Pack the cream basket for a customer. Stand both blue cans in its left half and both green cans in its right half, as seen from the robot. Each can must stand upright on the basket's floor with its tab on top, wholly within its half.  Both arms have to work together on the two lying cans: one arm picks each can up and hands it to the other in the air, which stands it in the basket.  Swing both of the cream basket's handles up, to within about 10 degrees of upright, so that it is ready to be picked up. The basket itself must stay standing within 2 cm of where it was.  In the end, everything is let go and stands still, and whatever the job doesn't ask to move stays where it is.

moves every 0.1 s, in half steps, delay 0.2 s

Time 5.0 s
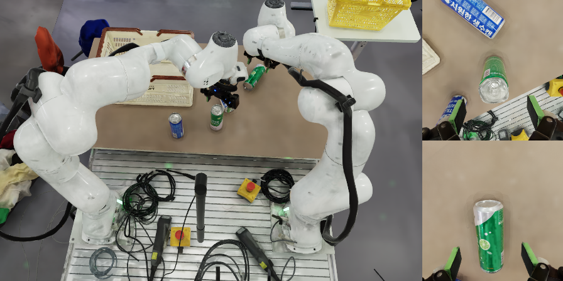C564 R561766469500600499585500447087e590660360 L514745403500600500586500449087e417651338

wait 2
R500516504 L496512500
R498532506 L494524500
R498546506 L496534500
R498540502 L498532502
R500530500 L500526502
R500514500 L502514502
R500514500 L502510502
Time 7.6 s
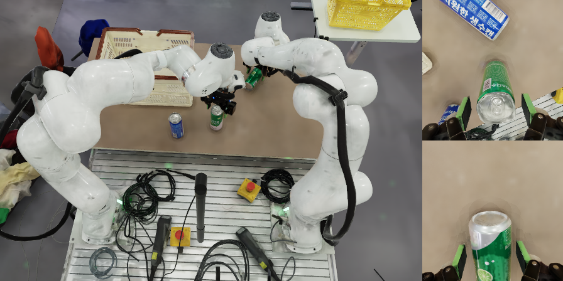C564 R560781470500600499585500447070e589664365 L513756403500600500586500449070e418651340

R500502500500500500460 L502502502500500500460
R500492500500500500460 L500474502500500500460
R500482500500500500460 L500448502500498500460
R500474498500500500460 L498422502500496500460
R502470498 L496420500
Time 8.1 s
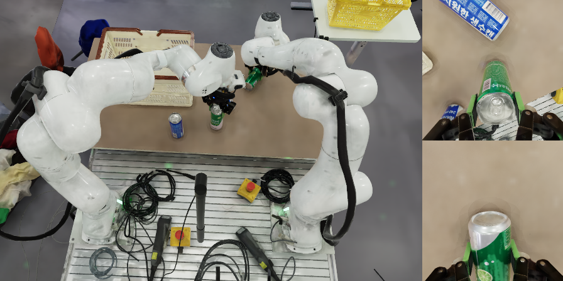C564 R560780470500600499585500447053e589664365 L513754404500600500586500450054e418651340

R502476498 L496438500498496500490
R500472500500502502490 L494440504498494500490
R500466498 L492434508500494500490
R498462498500502504490 L490430508500494500490
R498456496498506510490 L485422513498492500490
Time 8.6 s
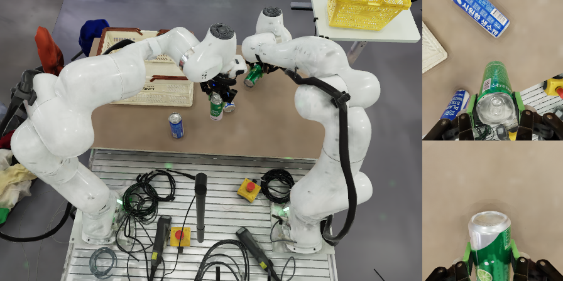C564 R561774470500600500584500446053e590662363 L512736405500600500589500454054e415650337

R496448496497508516490 L479416519498492500490
R494436494497510522490 L471406531498490500490
R488432493497512522490 L465408532498490500490
R483436487497512524490 L464422538498490500490
R479438485495512524490 L462430540500490500490
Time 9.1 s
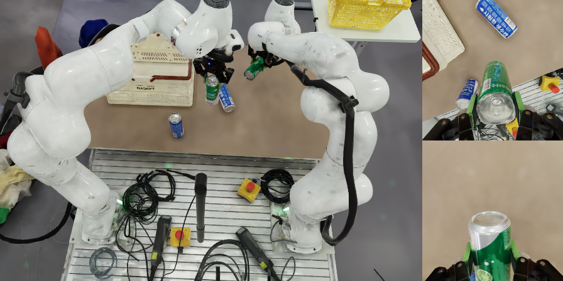C564 R560761469488599499579509440053e592659358 L506715411500600500592500461054e413649336

R475438483495514528490 L462446542500492500490
R471438481493514528490 L462454542498492500490
R463440476493514530490 L460464542498492500490
R459442474491514530490 L460466544498492500490
R455448470491516530490 L458474544500492500490
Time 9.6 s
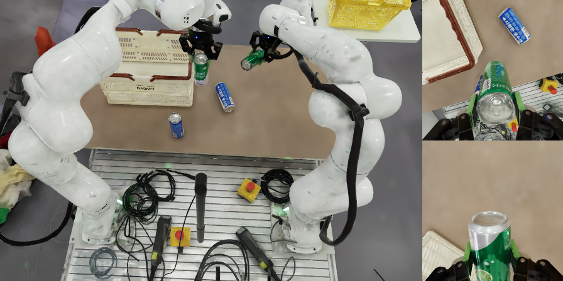C564 R554746466465594498566523429053e595655352 L496700422500600500595500470054e412649338

R453450470489516531490 L456480546500492500490
R448456468489516531490 L454490550500492500490
R446458468489514531490 L452492550498492500490
R444462467487514531490 L454500550498492500490
R442464467487512531490 L456506548500492500490
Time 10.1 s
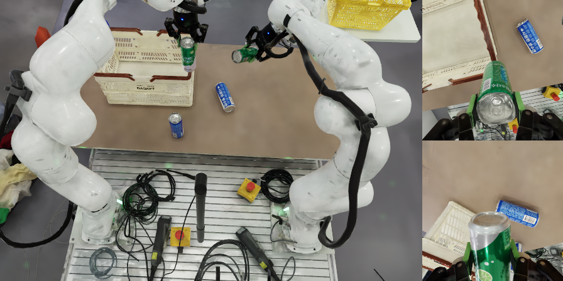C564 R541734459441581497548531418053e597651345 L484695434500600500598500479054e412650342

R440466467487512531490 L456516546500492500490
R440470467487512531490 L456520546500492500490
R440472469487510531490 L458530544500492500490
R441474471487510529490 L462534544500492498490
R443476473485510529490 L466540538500492498490
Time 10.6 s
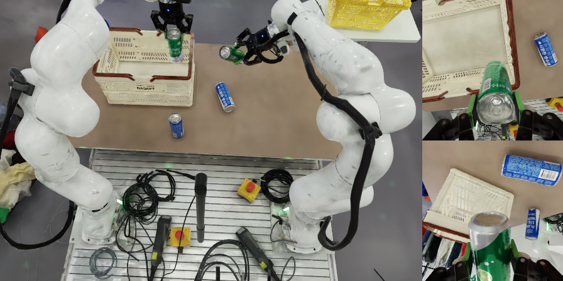C564 R526726450422562496529530409053e597650340 L472700447499600500599501488054e411652347

R443476473485508527490 L468542538500492498490
R445476477487506527490 L472548533500492500490
R447476478487506525490 L473550529500494500490
R451480480487506525490 L477554525502494498490
R453480484487506523490 L479554525502494498490
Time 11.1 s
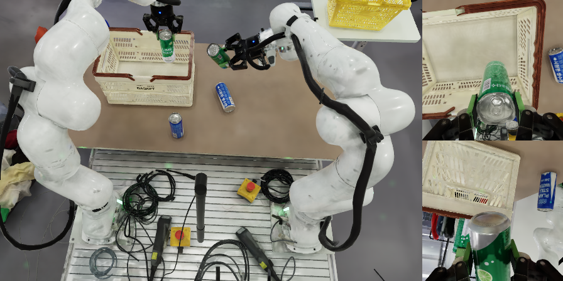C564 R512722444409541495516522404053e596649339 L462712457499600499600501496054e410653350

R455480488489504523490 L481558519
R455480488489504523490 L485560517
R459480490489504521490 L491562514
R464480492489502519490 L491562512
R466478494491502518490 L492562508
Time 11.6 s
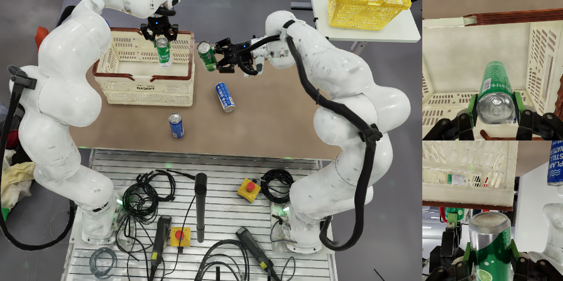C564 R500718440403523495508512401053e594650340 L457728462499600500600501500054e410653352

R468480495491502518490 L494562506
R482488499497502512490 L500534504
R486488499496500510490 L500528504
R486484501494502510490 L500528502
R482484499494500510490 L500540500
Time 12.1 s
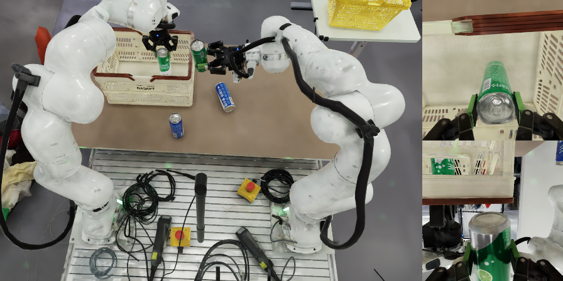C564 R493716438401510495506505400053e593651342 L456742464499600500600501500054e410655355

R488488501498500506490 L502524502
R492488500498500506490 L500512502
R492488502498502506490 L500512500
R490490500498500506490 L500520500
R492490500498500506490 L502516502
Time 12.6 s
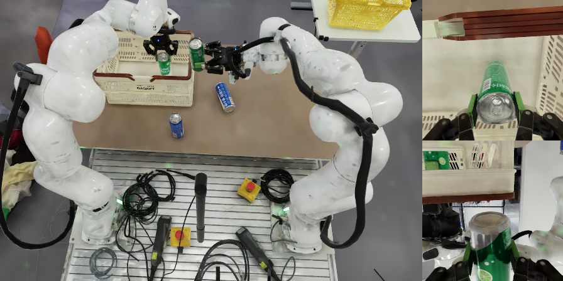C564 R490714438400505495505502400053e592651343 L455749464499600500600501499054e411655356

R494488502498500506490 L502510502
R494488502 L502510500
R494488500498500504490 L502514502
R492488500 L502512502
R496492502 L500504502
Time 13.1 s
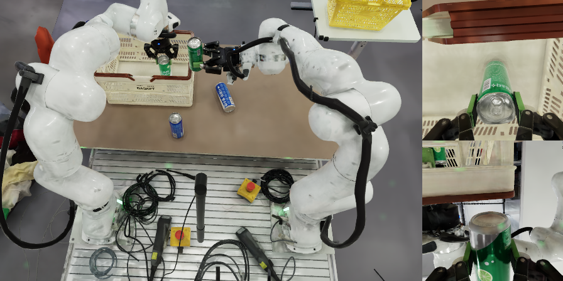C564 R488713437400502495505500400053e592652344 L455753464499600500600501499054e411656357

R498492502
R498492502
R498492502
R500494500
hold
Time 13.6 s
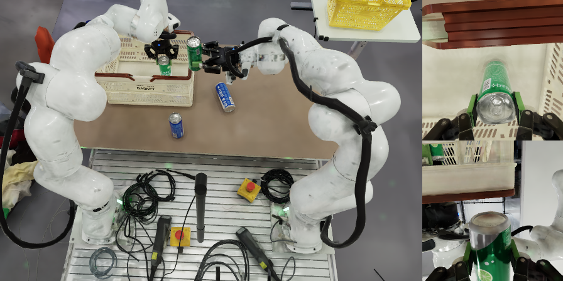C564 R488713438400501495505499400053e592652344 L455754464500600500600500499054e411656357

hold
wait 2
L502496500500500500534
L502492500500500500534
L502472500500500500534
L500452500500500500526
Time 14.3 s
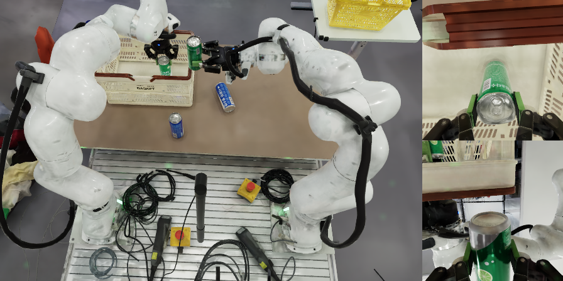C564 R488712438400501495505499400053e592652344 L455754464500600500600500499058e411656357

L502432492498500500517
L503426486498500500508
L504446490
R484500501 L505448486
R470500499 L507442480
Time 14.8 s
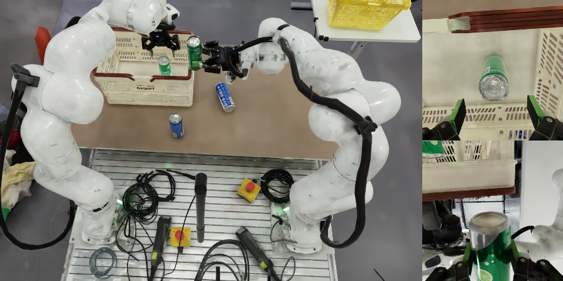C564 R488712437400501495505499400053e592652344 L456741463501600500600499499087e410654354

R462502500 L511428473
R460504502 L509428472
R458502504 L509436474500498502500
R454502502 L511434471
R470502503 L505454480
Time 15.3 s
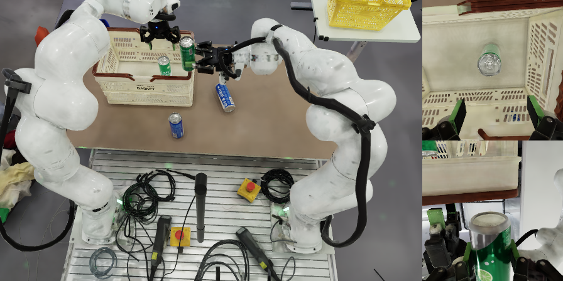C564 R480712437400500495505499400053e590652345 L458726458501600500600499499087e408652349

R472502503 L503456480
R466500504 L507452478
R452502500 L513428467500498502500
R468502501 L507448476
R476502505 L505458478
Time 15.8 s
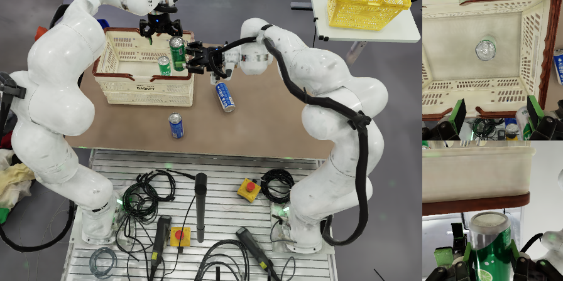C564 R471712436400500495505499400053e588654348 L461713452500600500600500499087e408650345

R470502503 L509454476
R458502502 L512428463498498500500
R470502501 L505450474
R492500504 L505462476
R502502504 L511462473
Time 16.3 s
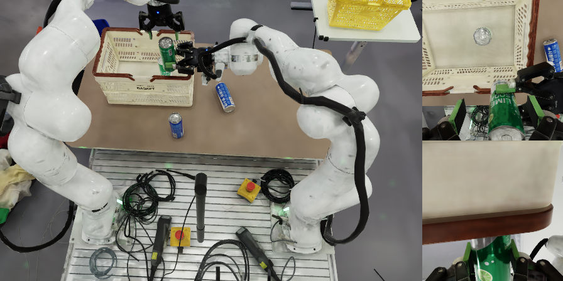C564 R463712436400500495505499400053e585655350 L464699445500600500600500500087e407649341

L512446465
L505462476500498502500
L503496482
L507516480500496502500
L505510482
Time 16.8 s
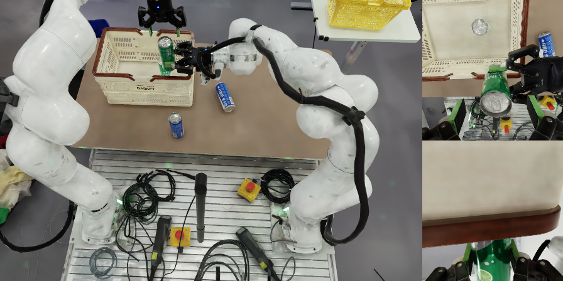C564 R463712436400501495505499400053e585656350 L466691439500600499600500501087e407649339

L500508490
L494510498
L496516500
L496512500
L496508498
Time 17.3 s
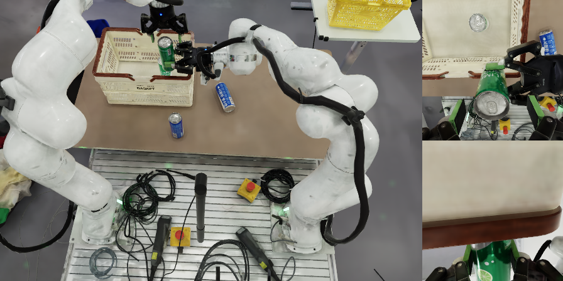C564 R463712436400501495505499400053e585656350 L467696437500600499600500502087e406648337

L498510498
L498510498
L498502498
L496496498
L496494498
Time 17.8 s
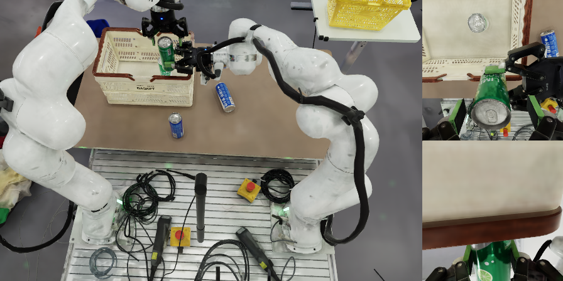C564 R463712436400501495505499400053e585656351 L467699437500600499600500502087e406648336

L498496498
L498496498
L498496498
L498496498
hold
hold
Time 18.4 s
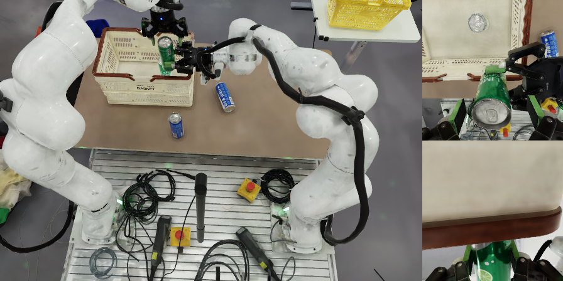C564 R463712436400501495505500400053e585656351 L467699436500600500600500502087e405648336

hold
L496500496500500500460
L492500490500500500460
L489500488500500500460
L494502494500500500460
